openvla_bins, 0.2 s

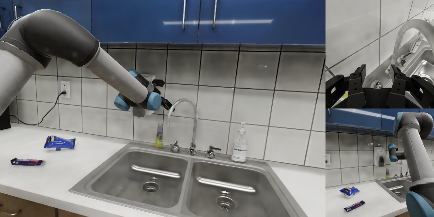R 37 -2 978, 68 54 50, 50 16 -85, 45. Camera 429, 6 -98 -17

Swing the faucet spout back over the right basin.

142 104 110 128 128 128 134
